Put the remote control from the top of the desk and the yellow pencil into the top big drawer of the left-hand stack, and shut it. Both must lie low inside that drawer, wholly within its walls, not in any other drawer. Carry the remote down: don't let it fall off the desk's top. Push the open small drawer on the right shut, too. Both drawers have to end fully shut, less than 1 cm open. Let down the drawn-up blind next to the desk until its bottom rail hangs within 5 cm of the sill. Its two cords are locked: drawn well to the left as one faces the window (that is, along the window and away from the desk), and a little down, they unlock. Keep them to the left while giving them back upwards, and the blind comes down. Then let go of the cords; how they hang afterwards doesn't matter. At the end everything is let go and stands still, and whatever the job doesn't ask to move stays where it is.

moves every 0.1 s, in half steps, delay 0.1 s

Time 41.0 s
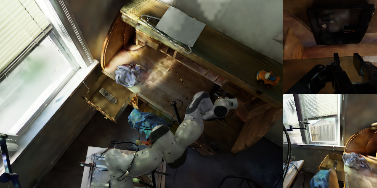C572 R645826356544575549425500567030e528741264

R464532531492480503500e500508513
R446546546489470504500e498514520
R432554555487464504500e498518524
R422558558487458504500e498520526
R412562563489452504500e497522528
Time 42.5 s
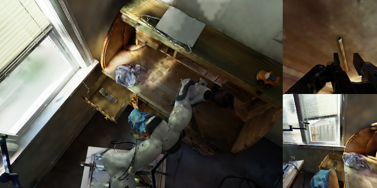C572 R589859389486585551403500475030e525751279

hold
hold
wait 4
R499506503
R498510507
R499510509
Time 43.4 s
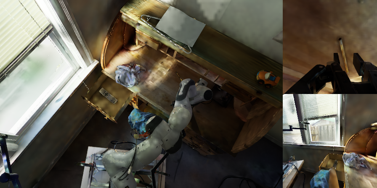C572 R589860390486585551403499475030e525752280

R499508509
R499508509502502499500
R498510507
R499510509
R499508511
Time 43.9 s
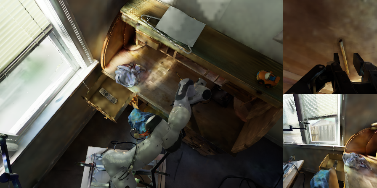C572 R589862391487585551403500475030e525755281

R499506511
R499510509500502500500
R499510509
R499508509
R499508509
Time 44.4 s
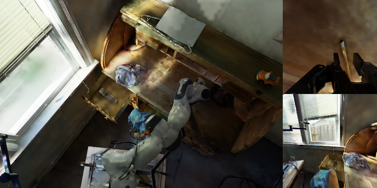C572 R588865394487585551403499476030e525757282

R501508508
R501510508
R500510506
R500508506
R501506504
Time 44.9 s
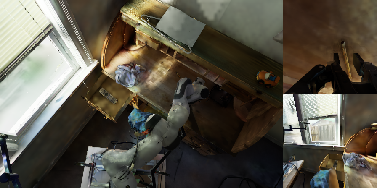C572 R588867395487585551403499476030e525760284

R501506502
R502506499
R502504499
R502506499
R501506502
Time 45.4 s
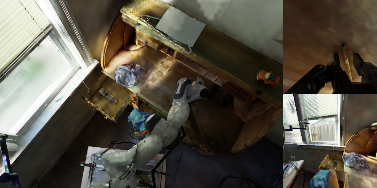C572 R588868395487585551403499476030e525761284

R501506502
R501504502
R502506499
R502508499
R500500500
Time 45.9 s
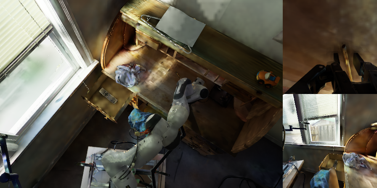C572 R588869396487585551403500476030e525761284

R500500500
hold
hold
R500500500500500500470
R500500500500500500470
R500500500500500500474
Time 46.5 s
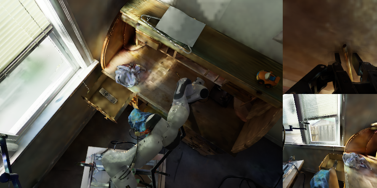C572 R588869396487585552403500476016e525762284

R499500498500500500484
R497500499500500500493
hold
R501476491
R503454484
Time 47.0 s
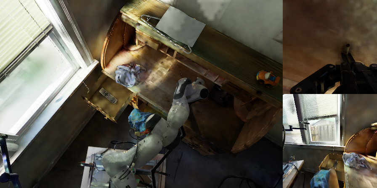C572 R588866395487585551403500476005e525758283

R506436479
R501438478
R499468490
R497490499
R499504503
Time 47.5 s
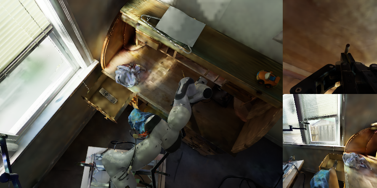C572 R589857391487585551403500476005e524751280

hold
R503496503
R501496504
hold
hold
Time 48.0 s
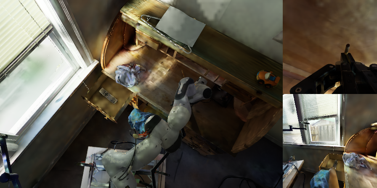C572 R589857392487585552403500476005e522748280

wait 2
R485490505500496500496e496492499
R443462519497482497496e481466500
R383426529494466494496e460430499
R328396528490452489496e434398493
R293388510486442484496e418384481
R279394481483436480496e407382468
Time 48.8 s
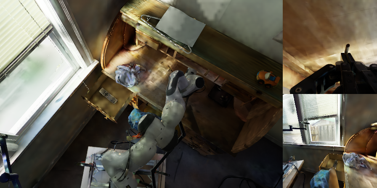C572 R555837399477589540418505443005e512735278

R282404453482436477496e397388457
R300422426480438473496e393398445
R328442410480444471496e399416439
R368460409480454473496e413436441
R414476421485466475496e433458451
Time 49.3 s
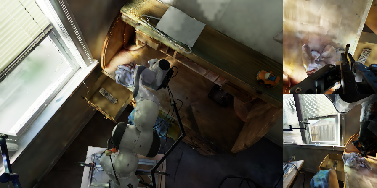C572 R505817382484598512463506407005e489712268

R458490449490480484496e460476469
R489500479496494495496e487492487
R505502496
R506502500
hold
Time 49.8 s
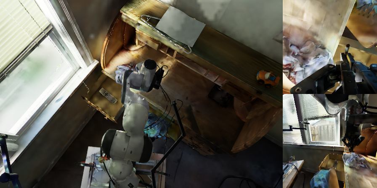C572 R499816376489599507471504404005e482707262

hold
hold
hold
R482512504501502502496e499502504
R427542516503508508496e496508518
R355584527503514514496e492516539
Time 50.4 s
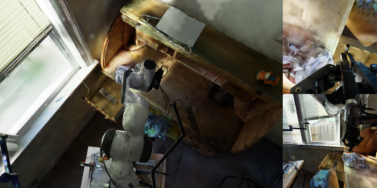C572 R489822378486599508467503406005e480709267

R301618522502520518496e483524556
R279632500498526520496e472530566
R281634470496530518496e458532565
R300628445492532513496e448532560
R338612432492530509496e447530549
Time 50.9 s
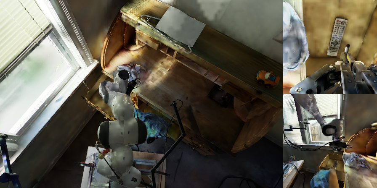C572 R437853373473596508447492416005e474715278

R388584436493522504496e453526537
R440548461496514501496e471514520
R484514489e489504506
R503500503
R505498503
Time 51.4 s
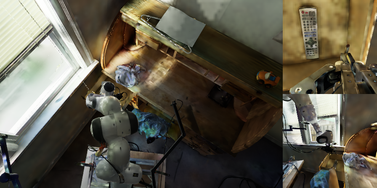C572 R421864363472596508438488423005e466720286

R502500499
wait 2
R500530500
R500560500
R501580502
R500552506
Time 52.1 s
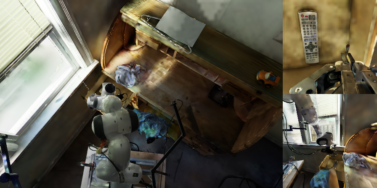C572 R421875363472596507438488423005e467724290

R499544504
R499554504
R501580502500498500496
R502556506
R500544506
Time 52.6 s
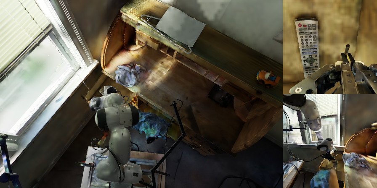C572 R422889363472596507438487422005e467736300

R499550503
R498568501
R501558504
R500536506
R499528504
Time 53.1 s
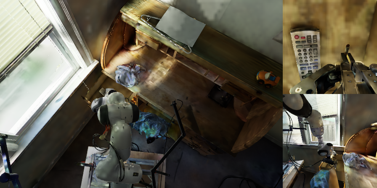C572 R421901363471596507439487422005e467746306

R501530502
R501522502
R501516504
R501516502
R500520500
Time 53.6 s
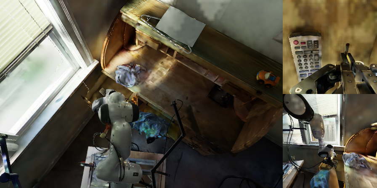C572 R421906363471596507439487422005e467750308

R501520502
R501518502
R501512502
R501508502499500498516
R501504502499500498516
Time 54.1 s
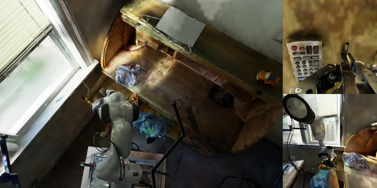C572 R421909363472596507439487422011e467752308

R501502502500500500514
hold
hold
hold
hold
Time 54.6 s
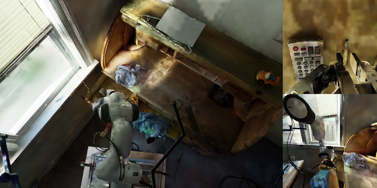C572 R421909363472596507439487422020e467751308

hold
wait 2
R500454500
R500406500
R498374494
R499382490497502499500
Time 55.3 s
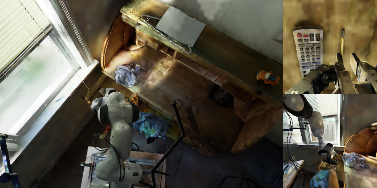C572 R421891364472596508439488422020e464739301

R491408486498508494500
R482416483499512490500
R466430473499518484500
R462442468499524479500
R461454467499526477500
